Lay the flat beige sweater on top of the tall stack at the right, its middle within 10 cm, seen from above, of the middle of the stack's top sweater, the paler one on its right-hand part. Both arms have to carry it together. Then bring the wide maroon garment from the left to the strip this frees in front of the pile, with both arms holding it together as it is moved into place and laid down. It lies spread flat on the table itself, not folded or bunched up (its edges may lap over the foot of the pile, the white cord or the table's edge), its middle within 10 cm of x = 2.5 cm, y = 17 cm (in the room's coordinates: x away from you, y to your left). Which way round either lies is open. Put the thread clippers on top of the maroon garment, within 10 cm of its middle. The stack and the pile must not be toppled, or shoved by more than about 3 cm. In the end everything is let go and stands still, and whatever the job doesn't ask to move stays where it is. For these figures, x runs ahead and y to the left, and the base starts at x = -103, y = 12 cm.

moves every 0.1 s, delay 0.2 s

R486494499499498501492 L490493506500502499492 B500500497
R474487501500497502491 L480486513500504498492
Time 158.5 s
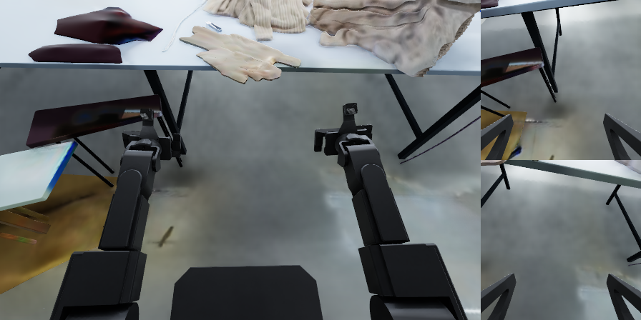C559 R571626353508552585599485500097e578606235 L439629350492552585599513502098e432605233

R462480502501496503495 L466479518500503499495
R471486502501497503500 L467482515
R472485502502497503491 L471487513500500501491
R471484501501497502491 L476490513498503498491
R460480501501496503495 L465487515498503499495
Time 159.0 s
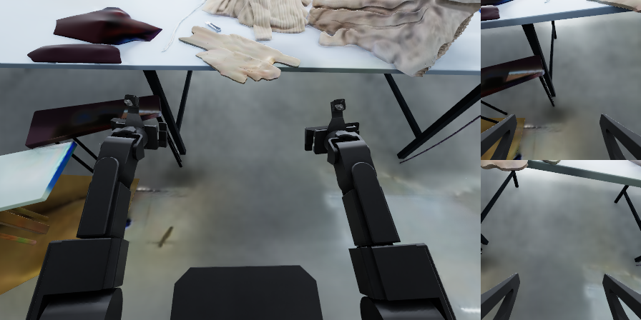C559 R561622352503554584599488504087e574607236 L433622356499552585599510495087e426603238

R472484503502497503500 L467484514
R475482504502498503492 L470486513500500501492
R472481504501497503492 L475489513499503498492
R459475505502496504495 L465487515498503499495
R472479506502497503500 L467485513
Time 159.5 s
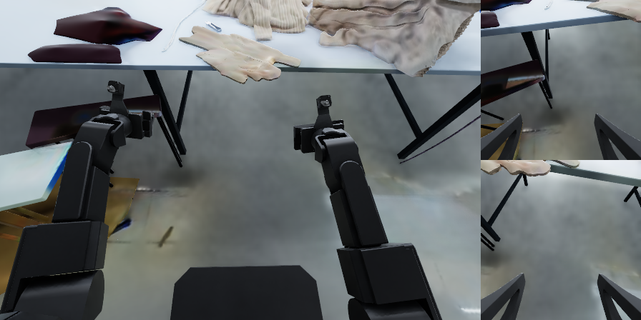C559 R545617350496556582599492511073e569608237 L424617361509554583599505486074e417598244

R474480505502497503491e495498512 L470486512500500500491
R472480504501497502491e496498514 L475489512499502497491
R464477504502495503495 L465489514498501499495
R476480506503498503500 L468485513
R479483505502498503491 L474487510500500499492
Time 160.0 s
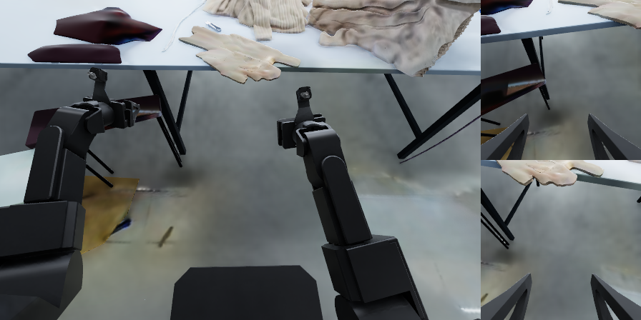C559 R533612349490557581599495516064e565608240 L415611367514555582598503481064e411592249

R481486504501498502491e499497513 L482493507499501498492
R480483505502498502495e501497514 L477495506498500500495
R482484505503497501500 L479490507
R490487504 L481491507500499500500
R492490504501499501500 L485495505499500499500
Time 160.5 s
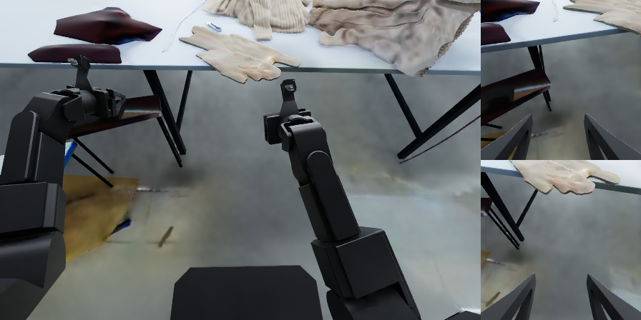C559 R523608349486557581598498519055e562607244 L408606371517555582598502478056e405587254

R490489504e505497512 L486496504
R489487505e505496513 L485495503
R489488504502498501500 L486494503500500500500
R498491504 L487494504
R500492505 L486495503
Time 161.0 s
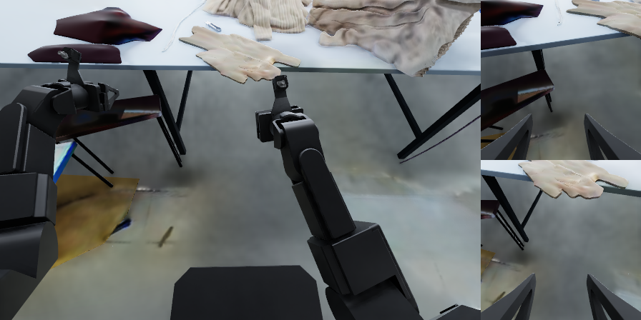C559 R519606349484558580598500520055e562606247 L405605372519555581597500477056e404584256

R499492505e506497507 L490496501
R499492505e506498507 L492498500
R501493504 L493498500
R505495505 L493498500
R505494505 L493498500
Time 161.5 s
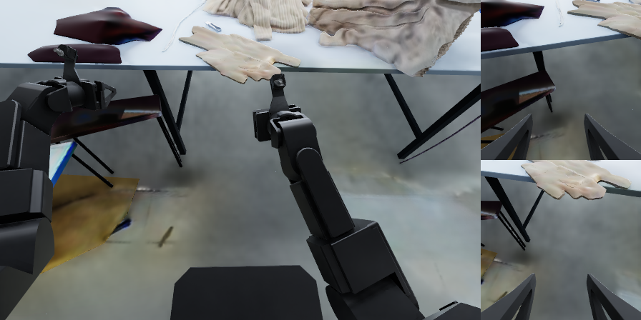C559 R517606349483558580598501520055e562606248 L404605373519555581597500477056e403583257

R503495504 L493498500
R502497502 L496498501
L498498501
hold
hold
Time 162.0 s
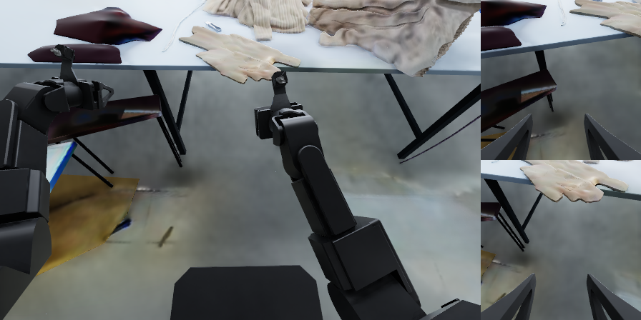C559 R518605350484557581598500520055e563606249 L402604373518556581597500478056e402583257

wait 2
B504502498
B509504495
B513506493
B517507491
B518508490
B519509490
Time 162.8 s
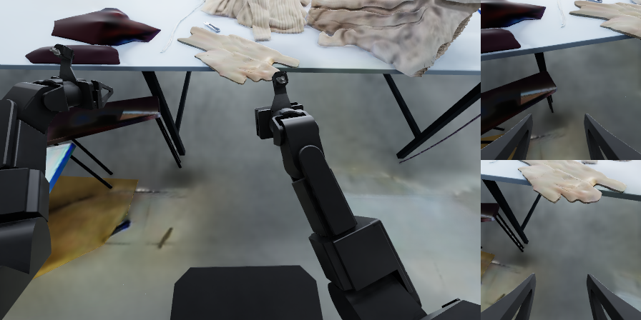C559 R518604350484557581598500520055e563606249 L402604373518556581598500478056e402583257

B519509490
B519509490
B519509491
B519509490
B519509491
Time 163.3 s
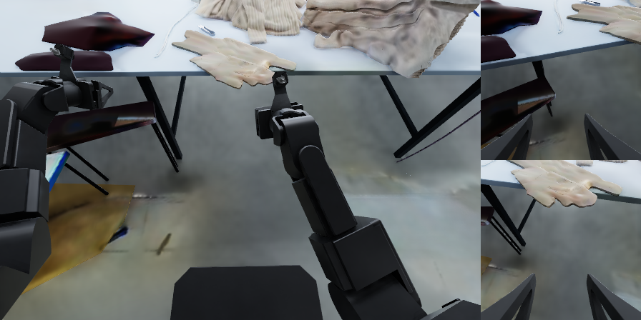C559 R518604350484557581598500520055e563606249 L402604373518556581598500478056e402583257

B519509490
B519509490
B519509490
B519509490
B518509490
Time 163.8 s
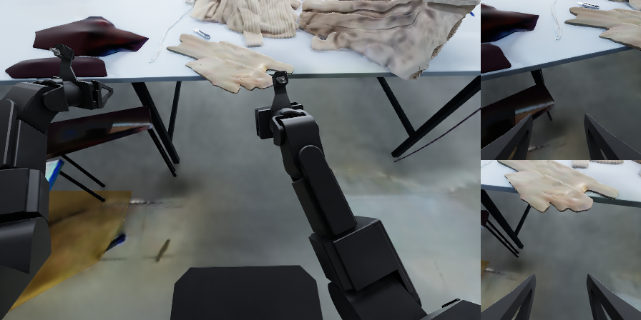C559 R518604350484557581598500520055e563606249 L402604373518556581598500478056e402583257

B518509491
B518509491
B518509491
B519509490
B519509490
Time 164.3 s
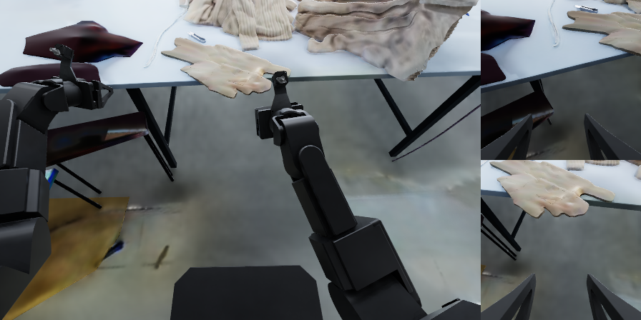C559 R518604350484557581598500520055e563606249 L402604373518556581597500478056e402583257

B519509490
B519509490
B519509490
B519509490
B519509491
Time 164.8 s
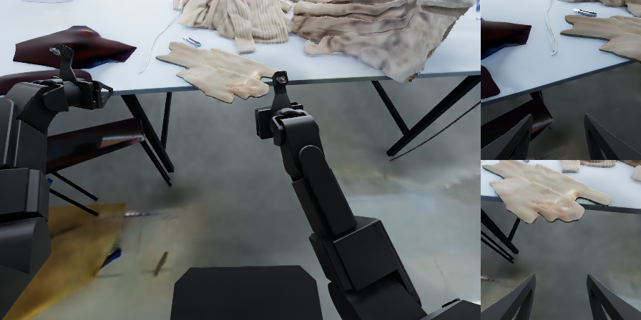C559 R518604350484557581598500520055e563606249 L402604373518556581597500478056e402583257

B518509491
B518509490
B518509490
B518509490
B519509490
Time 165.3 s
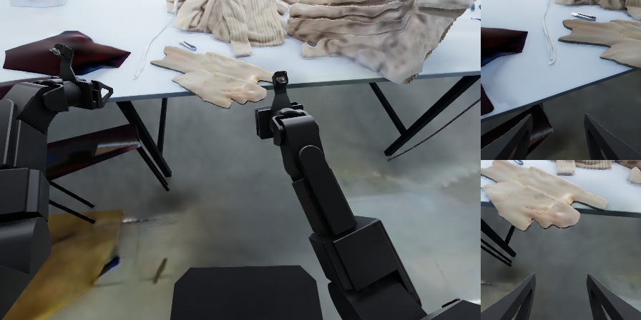C559 R518604350484557581598500520055e563606249 L402604373518556581597500478056e402583257

B519509491
B519509491
B519509491
B519509490
B518509490
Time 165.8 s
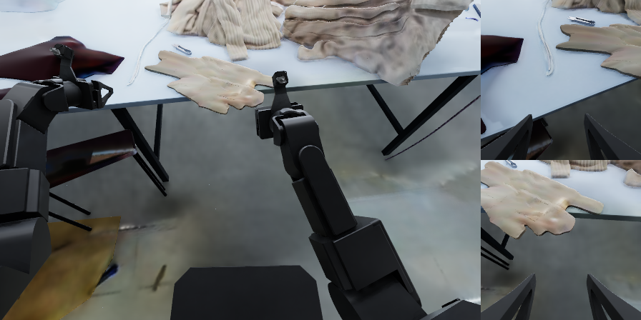C559 R518604350484557581598500520055e563606249 L402604373518556581597500478056e402583257

B518509490
B518509490
B518509491
B519509491
B519509491
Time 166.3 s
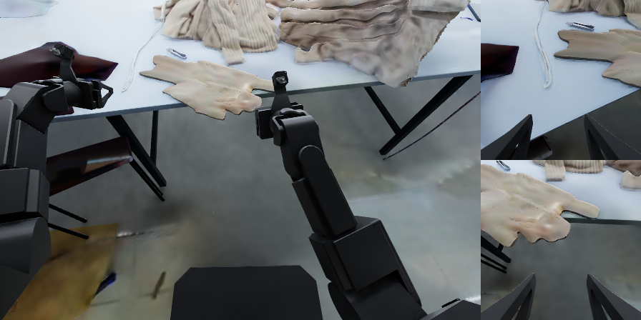C559 R518604350484557581598500520055e563606249 L402604373518556581597500478056e402583257

B519509490
B519509490
B518509490
B518509490
B518509490
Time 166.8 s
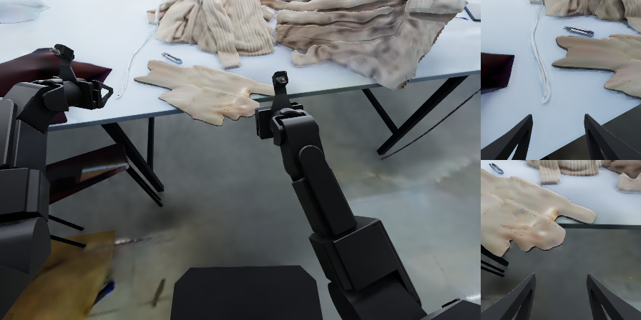C559 R518604350484557581598500520055e563606249 L402604373518556581597500478056e402583257

B518509490
B519509491
B519509491
B519509491
B519509490
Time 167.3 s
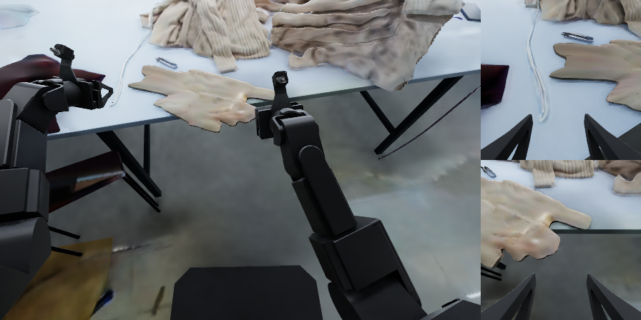C559 R518604350484557581598500520055e563606249 L402604373518556581597500478056e402583257

B518509490
B518509490
B518509490
B518509490
B518509491
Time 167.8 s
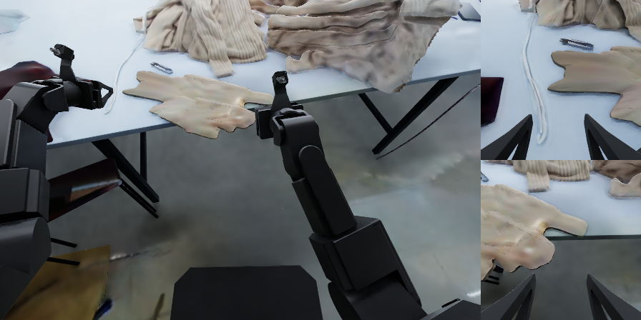C559 R518604350484557581598500520055e563606249 L402604373518556581597500478056e402583257

B518509491
B518509491
B519509490
B519509490
B519509490
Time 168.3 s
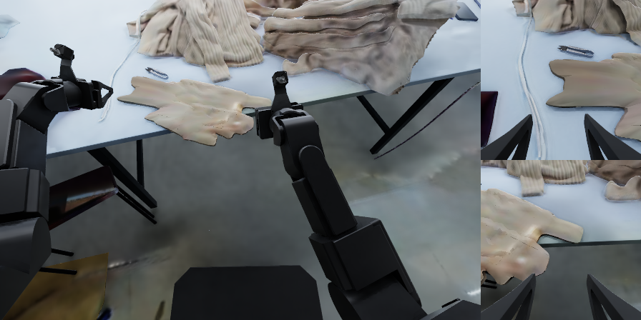C559 R518604350484557581598500520055e563606249 L402604373518556581597500478056e402583257

B519509490
B518509490
B518509490
B513507493
B509505496
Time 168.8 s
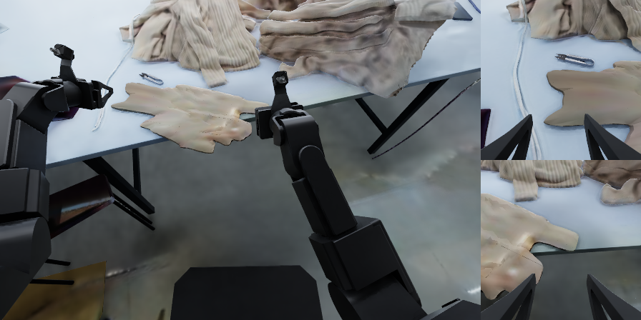C559 R518604350484557581598500520055e563606248 L402604373518556581597500478056e402583256

B505504498
hold
hold
hold
hold
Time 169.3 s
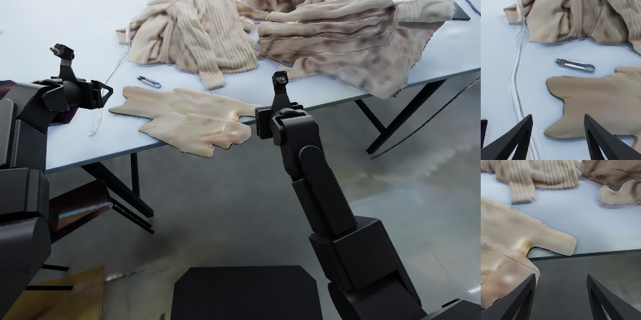C559 R518604350484557581598500520055e563606249 L402604373518556581597500478056e402583258

B505501500
B510501500
B514501500
B518500500
B519499500
B520498500
B520498500
B520497500
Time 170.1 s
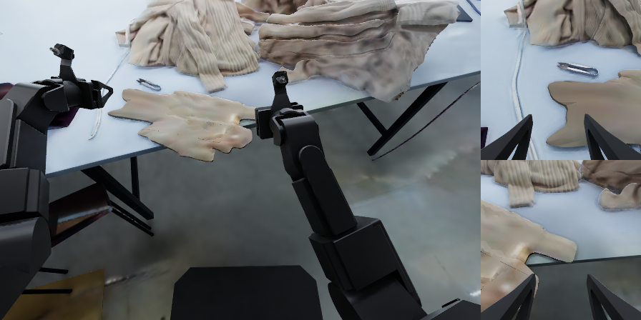C559 R518604350484557581598500520055e563606249 L402604373518556581597500478056e402583257

B520497500
B520497500
B520498500
B520498500
B520498500
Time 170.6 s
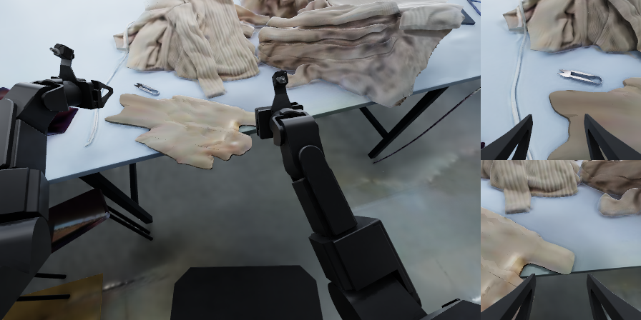C559 R518604350484557581598500520055e563606249 L402604373518556581597500478056e402583257

B515498500
B510498500
B505498500
hold
hold
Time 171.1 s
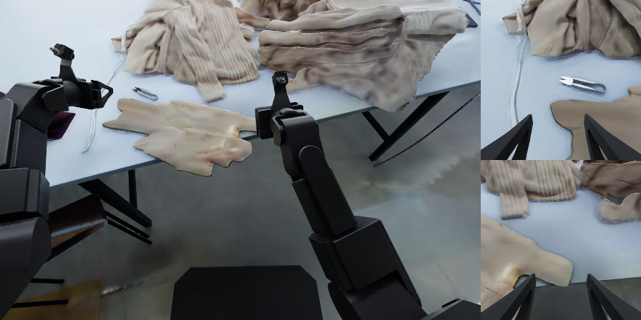C559 R518604350484557581598500520055e563606249 L402604373518556581597500478056e402583258

hold
R501509504495504500500 L500509504494495500500
R503517509490509500500 L500517509489491501500
R500521513487511499500 L506519514488490500500
R497522512487511500500e484493523 L513521515488491499500
R498523512487511500500e489491525 L511523514488490500500
R498524511487509499500 L507524513487490500500
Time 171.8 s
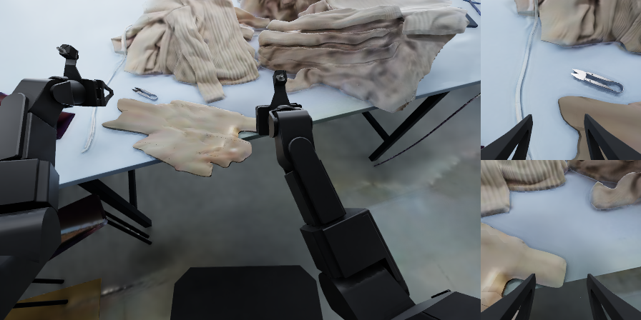C559 R521611354496568573600502504055e558604254 L400611376506568573600499493056e406582263

R496525509489508499500 L509522512489493499500
R494523506491506500500 L508521510492495500500
R496519503493504500500e500494514 L507518505494497500500
R499515502497502500500e508495511 L507517502496499500500
R497511503 L506513503
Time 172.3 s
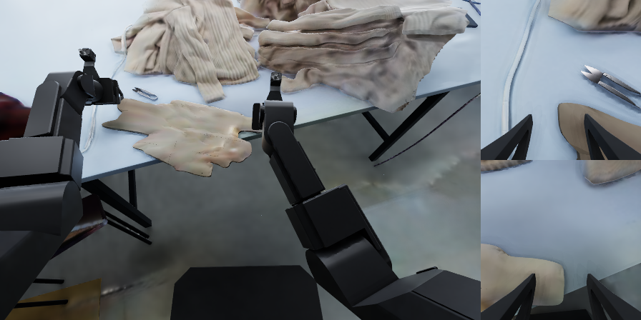C559 R521621358505579561599501490055e554601263 L400621380496579561600499507056e411580273

R504514500 L506511503
R503514499 L506510503
R503514498e509498504 L507512501
R503516497e511498504 L507514499
R504516497498499497500 L507516498
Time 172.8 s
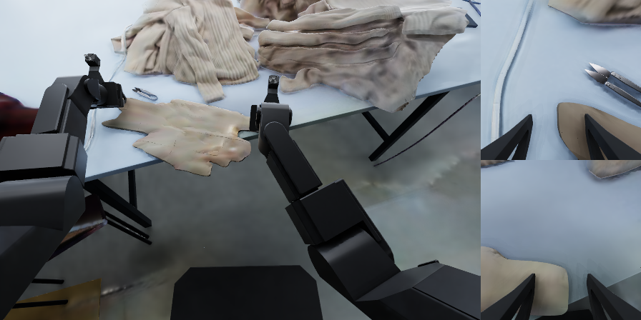C559 R520623359504578562599503490055e555600265 L400623382495579562600500508056e412579274

R504517495497500498500 L507514499
R504517494496500498460 L507513497498501500460
R504517494496500498460 L508513496497501500460
R506516494496501499460 L504513494497500500460
R507516494496501499477 L501515492496500500476
